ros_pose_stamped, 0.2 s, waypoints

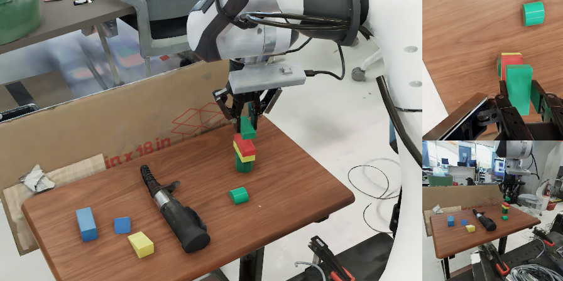R 621 -117 117, -1 0 -100, 23 97 0, 27. Camera -187 406 839, 69 -38 -62, -48 -88 0
pose: {position: {x: 0.6207, y: -0.1166, z: 0.1174}, orientation: {x: -0.113, y: -0.994, z: -0.001, w: 0.003}}
gripper: {position: 0.0274}

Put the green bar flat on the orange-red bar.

pose: {position: {x: 0.6199, y: -0.1176, z: 0.0967}, orientation: {x: -0.113, y: -0.994, z: -0.001, w: 0.002}}
gripper: {position: 0.0000}
